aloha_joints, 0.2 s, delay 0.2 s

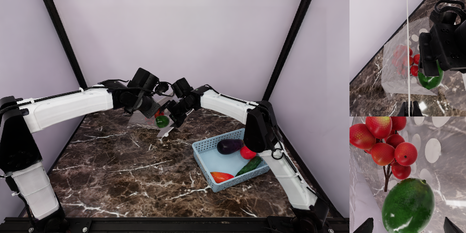R joints 47 142 133 -42 -14 77, 436 56 126, 29 60 -75, -39 -64 -66, 78. L joints -45 101 92 -37 -25 13, 391 112 237, 74 -14 -66, -54 -71 -45, 1. Camera -180 8 658, 77 1 -64, 0 -100 -1
[-0.787, 1.766, 1.602, -0.644, -0.436, 0.228, 0.02, 0.817, 2.476, 2.321, -0.734, -0.248, 1.347, 0.82]

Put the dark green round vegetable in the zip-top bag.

[-0.787, 1.766, 1.602, -0.644, -0.436, 0.228, 0.00, 0.833, 2.480, 2.358, -0.727, -0.249, 1.369, 0.83]
